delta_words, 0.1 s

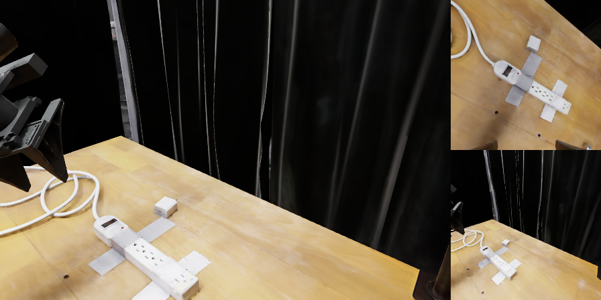R -279 239 385, 37 84 40, 93 -34 -16, 74. Camera 456, 0 43 90, 100 -1 0

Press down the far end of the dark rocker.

R right 9 down 55 away 27 tipnear 21 ccw 20 tipright 5
